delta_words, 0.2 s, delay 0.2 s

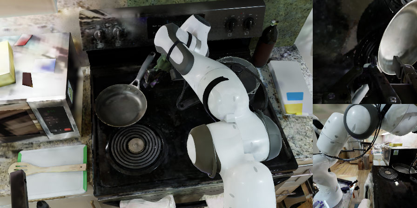R -21 965 754, -51 85 -14, -70 -51 -50, 34. Camera 1068, 0 83 56, 100 -1 0

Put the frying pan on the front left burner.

R left 6 down 8 near 1 tipaway 0 open 1
